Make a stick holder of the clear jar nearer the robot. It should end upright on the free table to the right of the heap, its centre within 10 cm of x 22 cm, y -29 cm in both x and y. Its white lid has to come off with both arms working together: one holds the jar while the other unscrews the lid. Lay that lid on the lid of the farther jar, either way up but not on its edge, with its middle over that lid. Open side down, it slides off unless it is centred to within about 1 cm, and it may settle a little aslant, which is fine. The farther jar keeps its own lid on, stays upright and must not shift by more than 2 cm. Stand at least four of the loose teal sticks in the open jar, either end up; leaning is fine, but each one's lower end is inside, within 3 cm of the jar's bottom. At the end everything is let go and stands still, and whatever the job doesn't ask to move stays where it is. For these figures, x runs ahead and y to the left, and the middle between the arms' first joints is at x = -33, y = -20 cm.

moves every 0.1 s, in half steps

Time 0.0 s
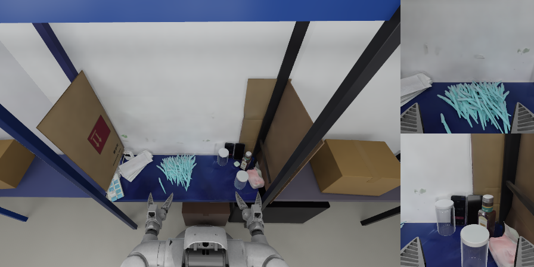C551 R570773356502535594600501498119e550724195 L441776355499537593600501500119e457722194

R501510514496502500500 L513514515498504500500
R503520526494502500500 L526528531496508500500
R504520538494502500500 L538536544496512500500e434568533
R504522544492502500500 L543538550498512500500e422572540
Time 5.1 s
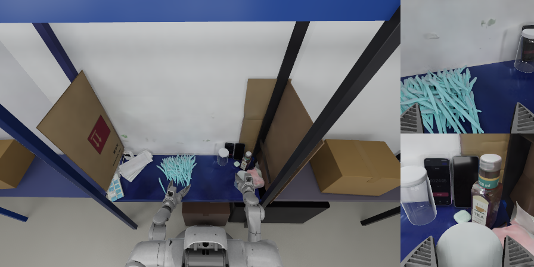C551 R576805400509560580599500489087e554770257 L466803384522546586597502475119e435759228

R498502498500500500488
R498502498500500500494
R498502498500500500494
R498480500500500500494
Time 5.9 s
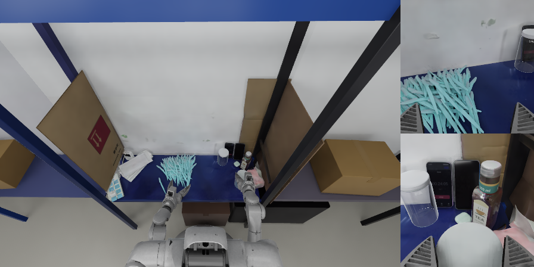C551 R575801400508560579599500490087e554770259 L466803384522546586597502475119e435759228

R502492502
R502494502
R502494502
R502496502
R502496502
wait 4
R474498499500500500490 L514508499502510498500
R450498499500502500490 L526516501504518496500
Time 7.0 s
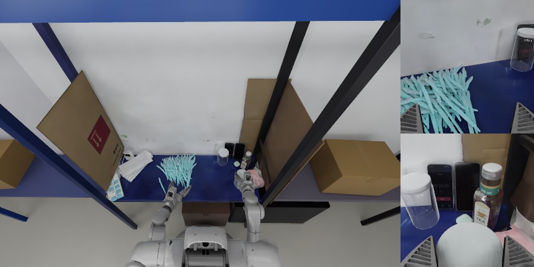C551 R572800400509560580599500489087e552770259 L468805384526546585595501470119e434759229

R432500496500504500490 L532516502506520496500
R430500494 L536516504508522496500
R432500494498504502490 L534516504508522496500
R434502493 L532518502508522496500
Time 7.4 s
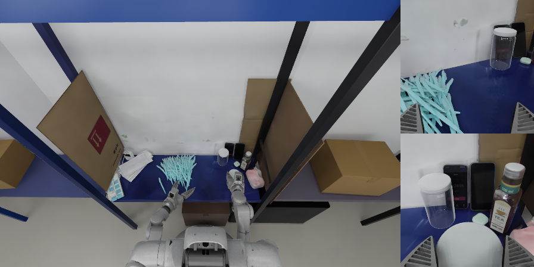C551 R558799400511560579599500486087e542767257 L476809384541541581589499455119e428759232

R430504494498504500490 L534516504508522496500
R434504495 L530516504506520496500
R432504494500506500490 L530514504506520496500
R430506494500506500490 L532516504508522496500
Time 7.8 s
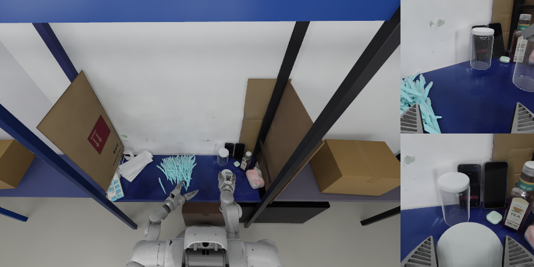C551 R544798399514560579598500482087e534764254 L483814384555537575581499442119e423760238

R432508494498504502490e478488491 L532514506508520496500
R434506493498506500490e482490495 L534514506508520496500
R428502496 L536514506508522496500
R428502496500504500490 L532512506508522496500
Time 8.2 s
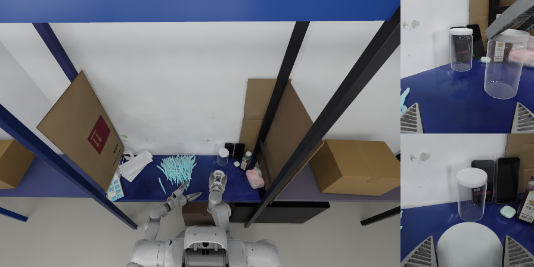C551 R531799398517560578598500479087e528761253 L491818384567532567571499430119e420762247

R432502496500506500490 L536512508508522496500
R426506496500506500490 L541516510508522494500
R434506495e482488503 L537514512508520494500
R452520495498502500490e496498504 L539512526506512498500
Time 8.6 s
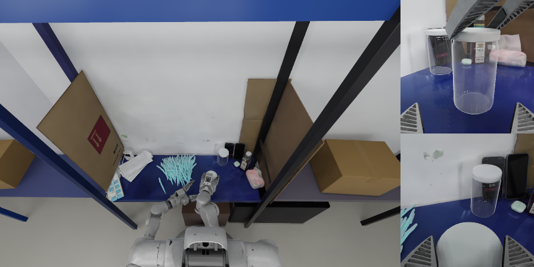C551 R519800397520560577597500475087e523758253 L498822384577528558560500420119e419764258

R464528500500502500490 L550514537506506498500
R470528498 L548512538504504498500
R480516497 L538508536
R490510497 L532504532
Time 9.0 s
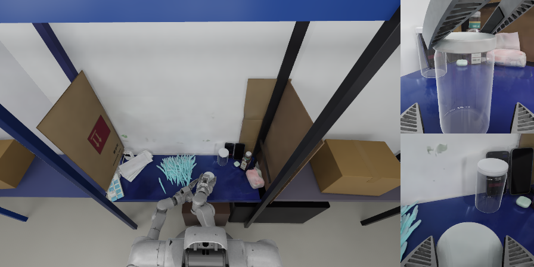C551 R515804397521560577596500474087e523757253 L508827390579526555557500418119e423766269

R492506496 L527504527
R492506496 L523502523
R494506496 L519500519
R494506496 L515500515
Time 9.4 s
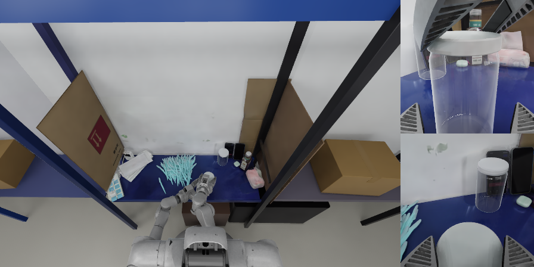C551 R515805397521560577596500474087e523758253 L512828394579526555557501418119e425767273

R494506496e510506501 L511500513
R494504496e510506501 L507498510
R494504498 L506496508502500500493
R494504496 L508498508502500500493
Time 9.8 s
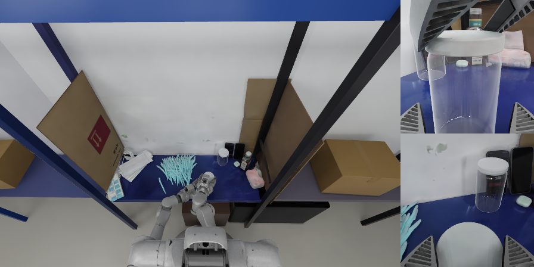C551 R515805397521560577596500473087e524758253 L514829395579526555557501418114e426767275

R494504496 L509498510502498500486
R494504496 L509498512502498500489
R496504498 L509498510500500498495
R498502498 L504496508500500498486
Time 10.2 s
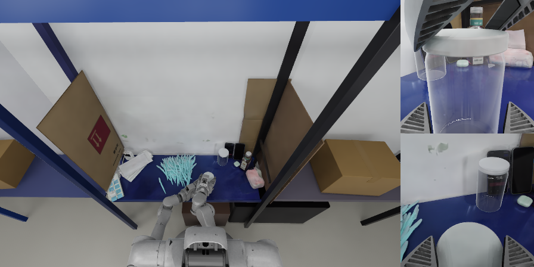C551 R514805397521560577596500474087e524758253 L515829396579526555557501418096e427768276

L504494504502500500493
L504494500502500500486
R498502498 L504494500502500498486
R498502498 L504494500500500498486
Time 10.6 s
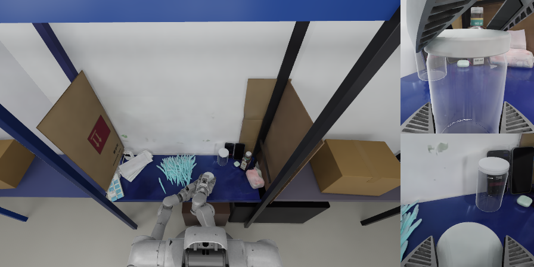C551 R514805397521560577596500474087e524758253 L515829397579526556557501418089e427768276

L504494500500500498493
R498502498 L504496500500500498493
R496504498 L504496500502500498493
R496504498 L502496500
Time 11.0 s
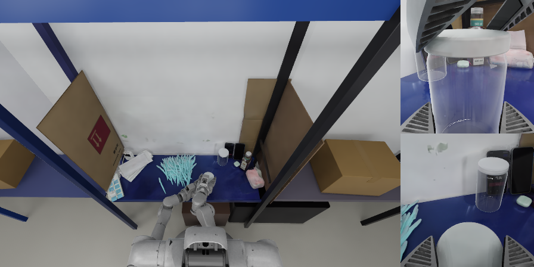C551 R514805397521560577596500474087e524758253 L515829397579526556557501418089e427768276

R496502498 L502496500
R496502498 L502496500
R496502498 L502496500
R496502498 L502496500
R496502498 L502496500
R496502498 L502496500
R496502498
R496502498
R496504498
R496504498
R496502498
R496502500500490500490
R494504500500480500490 L502498500500502500490
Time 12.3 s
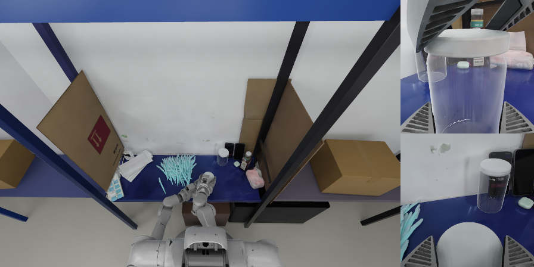C551 R514804397518559578597499478087e527760253 L515829397579525556558501418089e427768277

R494506498498470502490 L502500498500506502490
R496504498498462502490 L502500498500508502490
R496504498500458500490 L502498500500508500490
R496504498500458500490 L504498500500508500490
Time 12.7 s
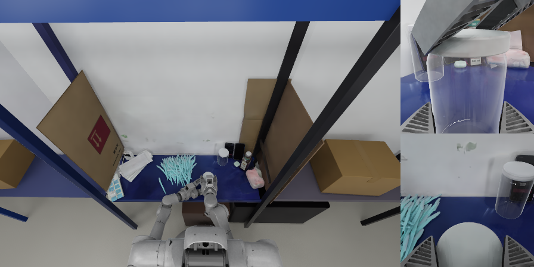C551 R514805397497560580600501504087e541766254 L515829397581526552554501416089e426767279

R496504498500460498490 L504498498500508500490
R496502498500458498490 L504498498500508500490
R496504498498458498490e612518544 L504500498500510500490
R498504496498460498490 L504500498502510500490
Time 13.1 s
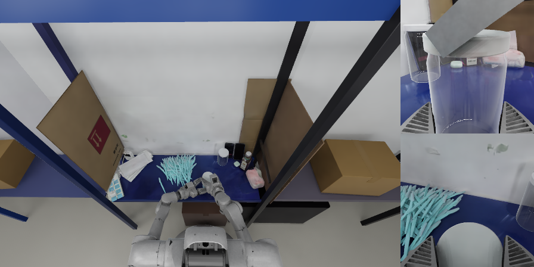C551 R513805398474560576595500532086e562771261 L515829397584525548550500413089e426766283

R498502496500458498490 L504498498502508502490
R498502496500458498490 L504498496500508502490
R498504498500460498490 L504500496500510500490
R500504498500460500490 L504500498500510500490
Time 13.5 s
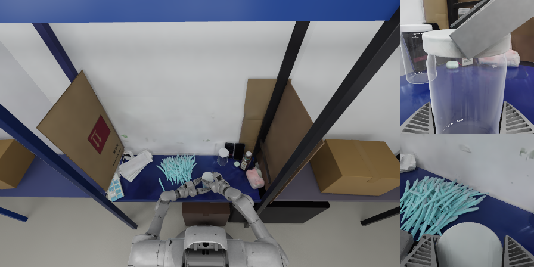C551 R512805397454559566582500558086e583768270 L515829397586525544546501411089e425765287

R502502498498460500490 L506498498500508502490
R502504498498460498490 L506498496500508502490
R502504498500460498490 L504500496500510500490
R502502498500460500490 L504498496502510500490
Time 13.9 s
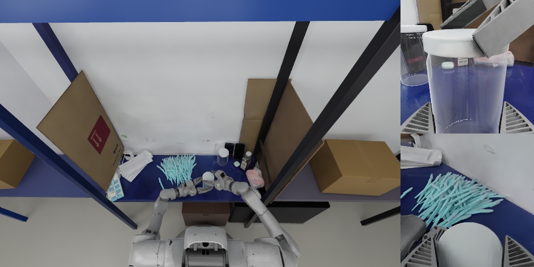C551 R512804397442560555569500572086e595763277 L515829396588525541542500409089e425764291

R500500500500500500490 L500500500500500500490
R500500500500500500490 L500500500500500500490
R492512492498490502490 L500504494
R500510502500492500490
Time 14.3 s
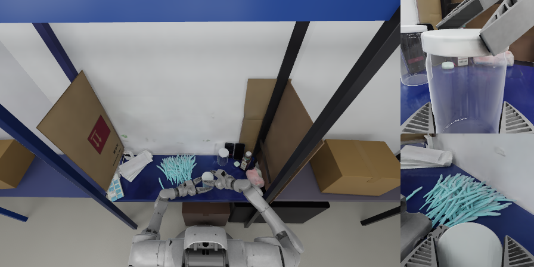C551 R511804397437559550562501578086e598761281 L515829397588525540541500409088e425763292

R502508500
R502506498
R506514502
R506514502
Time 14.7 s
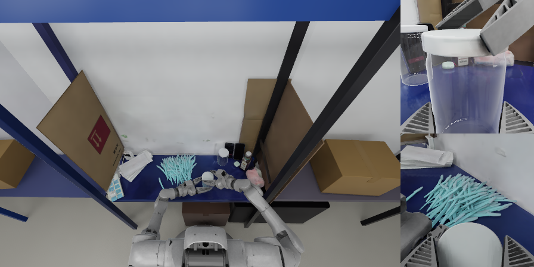C551 R511804397436559549562501579086e599760281 L515829397588525540542501409088e425763292

R504512502
R504512500
R504512500 L502500498
R504512500500496498490 L502500496
R504512500500490498490 L504500496500504500490
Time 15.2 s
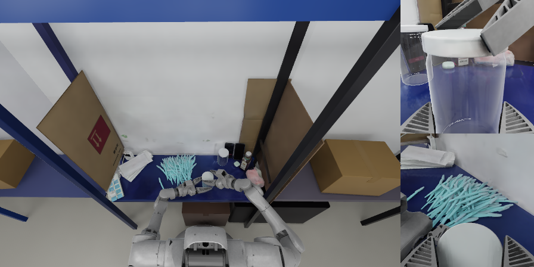C551 R511804397434558548560501580086e600759282 L515829397588525540541500409088e425763292

R504510498498482498490 L504500496500506500490
R506510498498476498490 L504500496500506500490
R506510500500476498490 L504500496500506500490
R506508500500476496490 L504500498500508500490
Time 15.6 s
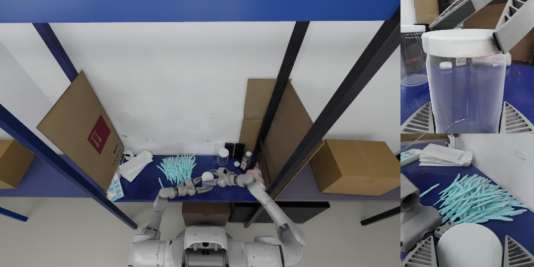C551 R511805397427558536545501589086e602756289 L515829397589525537538500408088e425762295

R506506500500476496490 L504500498500508502490
R506502500500476498490 L504500498500506502490
R504500500500478498490
R504496502500478498490 L502502498500506500490e493486524
